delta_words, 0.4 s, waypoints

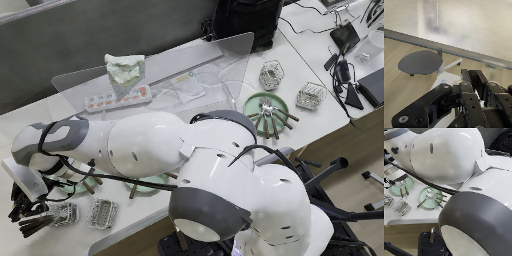R -501 733 34, -63 36 -69, -74 -2 67, 15. Camera 1039, 0 92 38, 100 0 0

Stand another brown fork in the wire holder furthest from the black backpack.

R left 15 down 3 near 7 tipnear 2 cw 1 tipleft 1 close 15
